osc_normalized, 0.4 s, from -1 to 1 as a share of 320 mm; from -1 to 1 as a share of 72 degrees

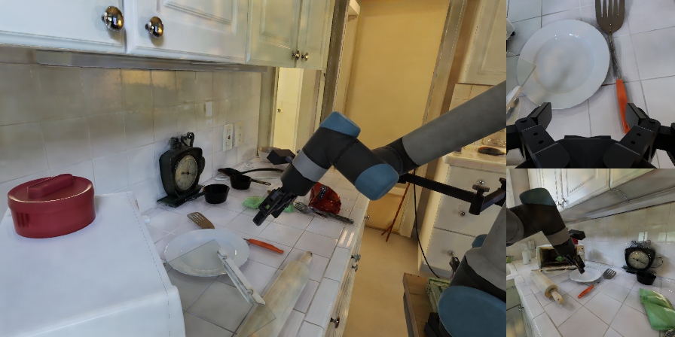R 450 -190 118, 50 -14 -86, -53 -83 -17, 85. Camera 511 505 469, -3 -95 -31, -100 1 6

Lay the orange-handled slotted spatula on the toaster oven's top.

[-0.056, -0.067, -0.076, -0.099, -0.082, 0.024, -1.00]
